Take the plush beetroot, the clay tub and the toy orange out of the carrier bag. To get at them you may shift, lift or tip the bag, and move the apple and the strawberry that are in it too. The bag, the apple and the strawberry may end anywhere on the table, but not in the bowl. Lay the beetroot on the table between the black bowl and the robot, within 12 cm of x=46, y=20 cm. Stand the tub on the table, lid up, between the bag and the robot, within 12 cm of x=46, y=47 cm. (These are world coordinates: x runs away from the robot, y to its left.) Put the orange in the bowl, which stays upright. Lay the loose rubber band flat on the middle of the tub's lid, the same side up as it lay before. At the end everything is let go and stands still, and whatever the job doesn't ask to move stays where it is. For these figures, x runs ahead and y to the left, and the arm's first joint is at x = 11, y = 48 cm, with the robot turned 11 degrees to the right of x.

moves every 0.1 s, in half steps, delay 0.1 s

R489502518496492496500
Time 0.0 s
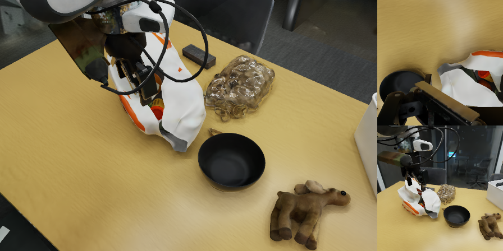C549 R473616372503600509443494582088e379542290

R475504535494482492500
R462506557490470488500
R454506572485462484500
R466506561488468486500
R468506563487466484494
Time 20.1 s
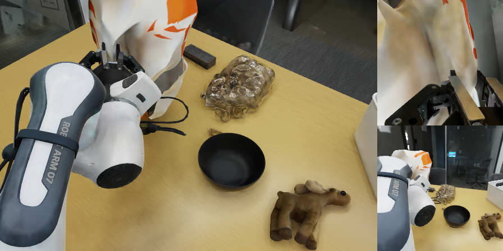C549 R456610404481500598405473482028e432603235

hold
hold
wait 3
R500488508
R501478516
R501468524
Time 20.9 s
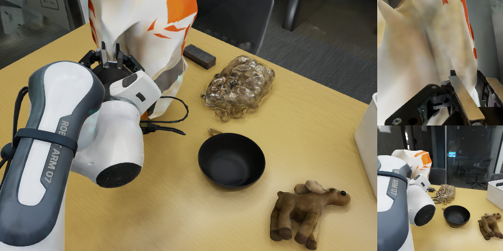C549 R456609404481500598406473482028e432602236

R503464530498500502490
R505464536
R507466538
R509468538
R511468538
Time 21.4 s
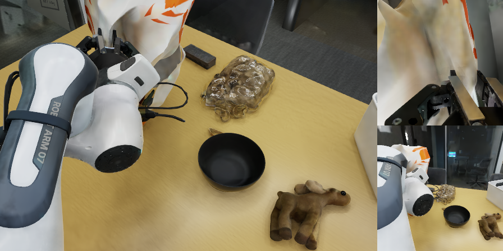C549 R455602408479500598406472480028e434599238

R511478530
R513488522
R512496514
R512500510
R512500508
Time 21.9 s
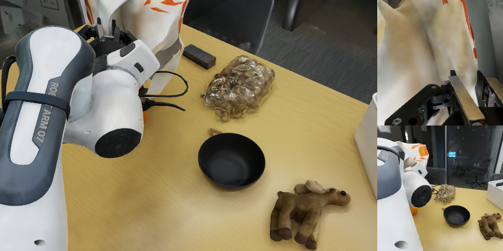C549 R455599411479501598406472480028e437597241

R512500508
R510500508
R506500508
R502500506
hold
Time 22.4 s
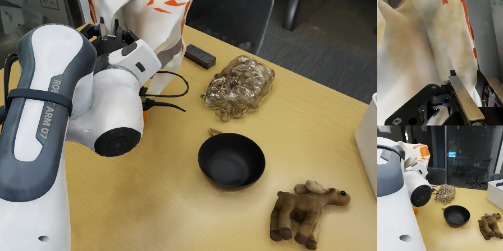C549 R456599412481501598406471482028e438597242

hold
hold
hold
hold
hold
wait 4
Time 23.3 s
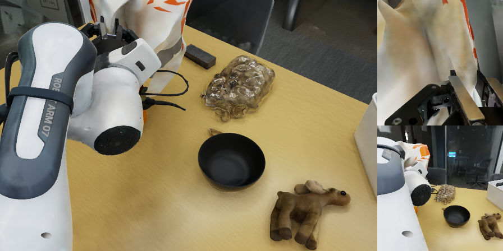C549 R456599412481501598406472482028e438597242

hold
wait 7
R494484510498500498490
R493466522496500498490
R486448547490498492490
R482436567482498491490
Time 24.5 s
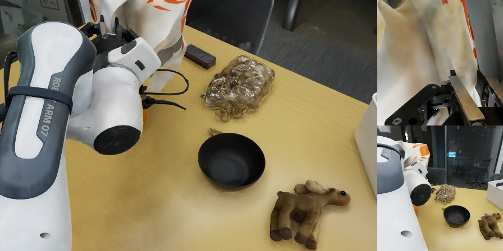C549 R456596413481501598405473482028e438596243

R477440589474498487490
R473448603465498483490
R500500500500500500490
R500500500
R504504492
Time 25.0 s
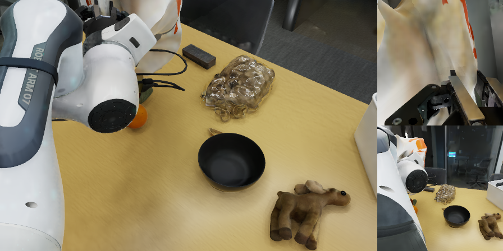C549 R454591416479503598405476481028e438591246

R502504492
R502504492e494502492
R498502494
R494500496
R494500498
R494500498
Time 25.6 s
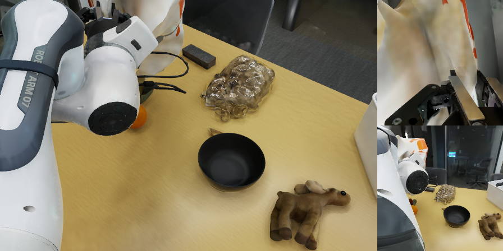C549 R455592415480503598405475482028e438591245

R494500498
R496498498
hold
hold
hold
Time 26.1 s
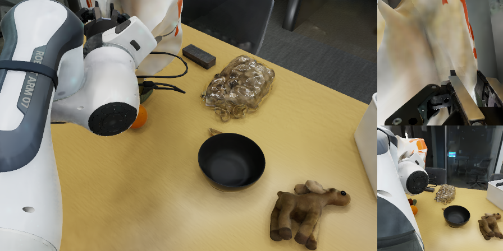C549 R454592415480503598405475481028e437591244

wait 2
R493492478500508500490
R489488458498516502490
R464474455488524496490
R441462460480528495490
R426462495472522493490
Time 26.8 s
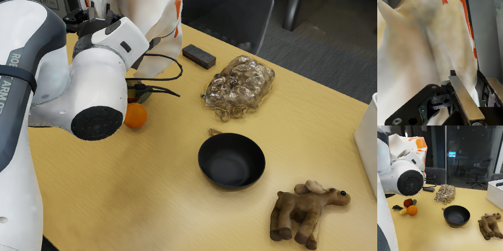C549 R450587410486504599403478487028e430587242

R425478529466518491490
R434492556460514489490
R460504559466512493490
R464502567468512493490
R464494573468510493490
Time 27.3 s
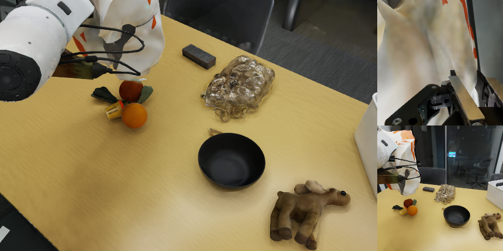C549 R435582413492521597401485495028e412570245

R457480578470510491490
R468480567474510495490
R471490577474508493490
R471496585472508491490
R465496595470506489490
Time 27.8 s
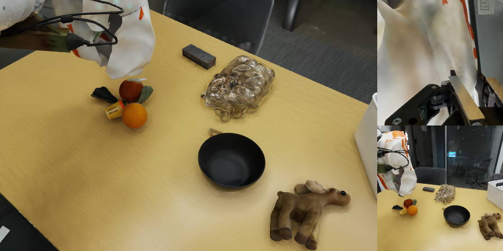C549 R427580422495535593400491499028e398555256

R473494581476506491490
R477502589478500491490
R479510595480496489490
R477512603478492487490
R483506589484494491490
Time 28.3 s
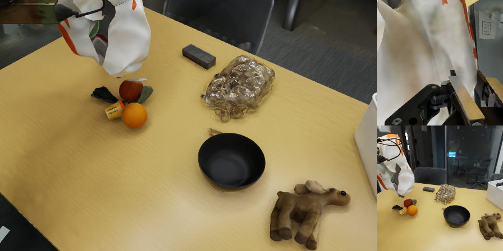C549 R420584435497552586400500496028e387546272

R487512592484494491490
R489520596484492491490
R488526604482490489490
R489518590486494490490
R489520594486494490490
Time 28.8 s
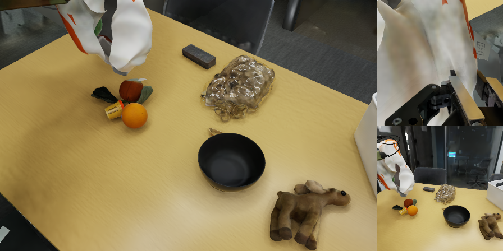C549 R417590448496562578401508489028e388542288

R489524598486492490490
R486526605484490489490
R489518592488492492490
R487522594486492490490
R485528597484492489490
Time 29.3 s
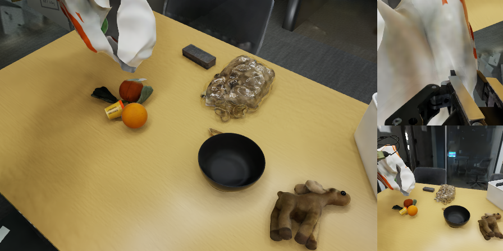C549 R416597461496571571403514480028e390541304

R481534603482490487490
R481524591486492490490
R481530591486490490490
R479536591484490489490
R477542595480488487490
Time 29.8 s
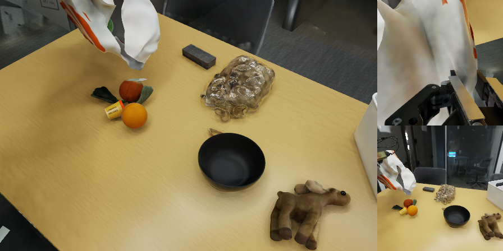C549 R415605471497579562406519472028e392542317

R471552595479490483490
R467558595481492481490
R463564593483492479490
R465546577489496484490
R464550567489496484490
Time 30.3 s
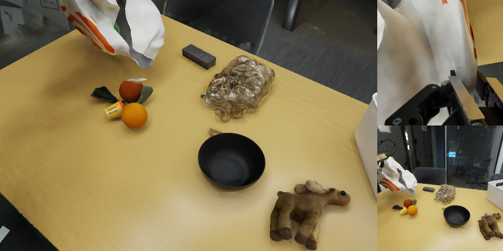C549 R412620482504588548412526460028e393548334

R466556555487496480490
R464564551483494477490
R460572549483494475490
R458578549483494475490
R462568547487496476490e486548571
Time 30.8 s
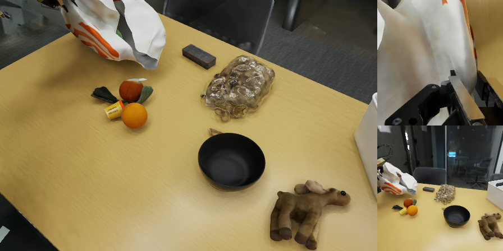C549 R409633486514592537418532452028e393553344

R464566545487496478490e484550569
R465560543489496480490
R467542539494498486490
R465536539498500490490
R467530535500502492490
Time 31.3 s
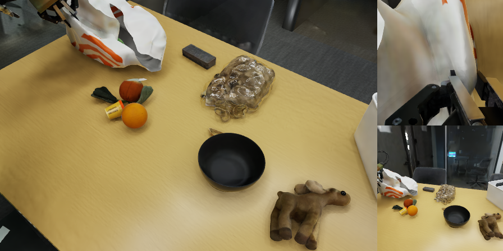C549 R407648489525593527425536445028e391561354

R469526533500502492490
R469522531500502494490
R471518531502502494490
R471514529504502496490
R473512529504502496490
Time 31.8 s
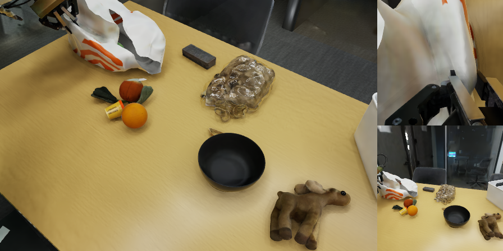C549 R406654490528593524426537444028e390564358

R473510527504502496490
R473510527504502496490
R471512523502502496490
R471512521
R471510519
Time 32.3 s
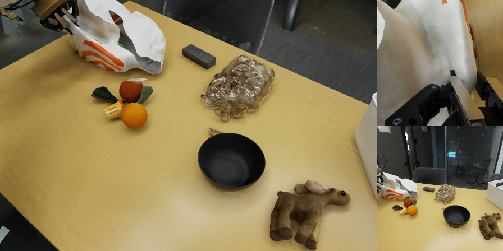C549 R406655491530593524427538443028e389566360

R473510519504502498532
R473508519504502498532
R473508517504502498532
R475502517504502498524
R482496515504502500515
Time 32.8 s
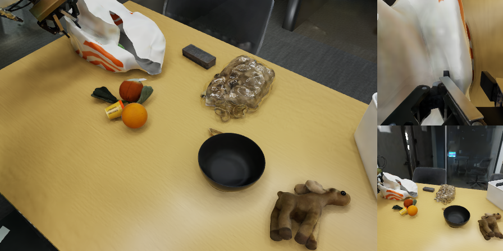C549 R404657492531592523427538444050e388567361

R494492510502502500505
R504492504
R506496500
R504498498
hold
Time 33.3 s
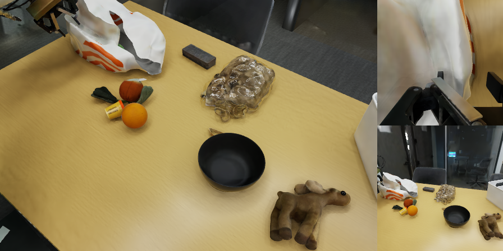C549 R402656494531592524427540445060e387568362

R498502496
R498502498
hold
hold
hold
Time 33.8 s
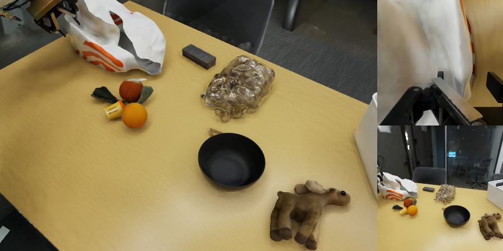C549 R402656494531592524426540445060e387568362

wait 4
R492480492
R484460489
R477422481
R473386473498498502500
R481360465496496506500
R489348458492494510500
